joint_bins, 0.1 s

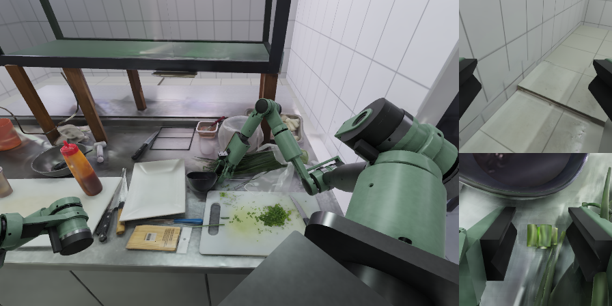R joints 120 -63 -62 -81 52 112 -64, 611 -435 17, 22 46 -86, 91 -42 0, 37. L joints -7 93 34 -70 -88 122 -160, 604 341 176, 18 95 -25, 98 -19 0, 74. Torso joints 643. Base. Head -41 37. Camera 87 -37 631, 60 -52 -60, -66 -75 -1

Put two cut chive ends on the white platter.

127 131 125 126 132 126 135 130 128 128 128 128 128 128 128 255 128 128 128 128 128 128
